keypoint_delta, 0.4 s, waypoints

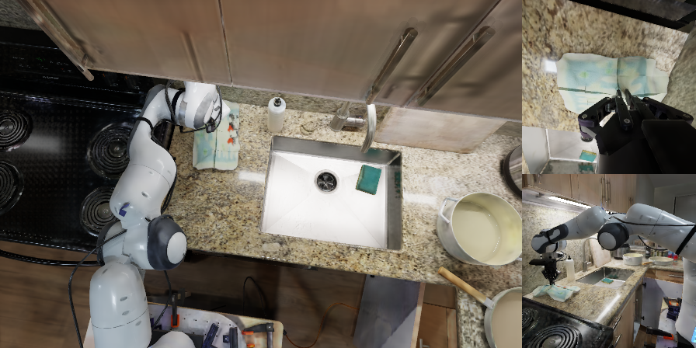R -183 1060 528, -2 100 1, -5 -2 100, 14. Camera 1131, 0 95 30, 100 0 0

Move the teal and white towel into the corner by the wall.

R465537496502500510505501482
